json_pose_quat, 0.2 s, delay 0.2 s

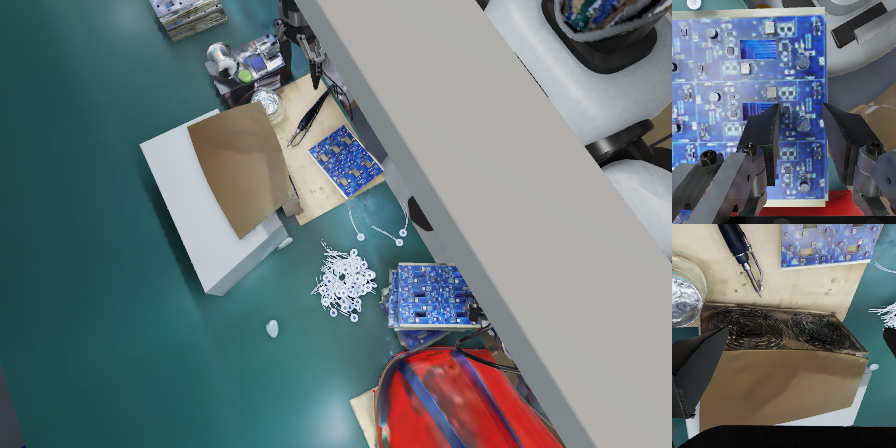R 286 -300 218, 19 37 -91, -21 92 33, 97. L 186 260 142, -17 -30 -94, -87 49 0, 30. Camera 451 160 912, -11 -21 -97, -88 47 0
{"right": {"position": [0.286, -0.300, 0.218], "rotation": [0.115, -0.086, 0.973, 0.181], "gripper": 0.097}, "left": {"position": [0.186, 0.260, 0.142], "rotation": [0.153, 0.498, -0.849, 0.089], "gripper": 0.030}}

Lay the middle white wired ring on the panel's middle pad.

{"right": {"gripper": 0.098}, "left": {"position": [0.185, 0.260, 0.142], "gripper": 0.045}}
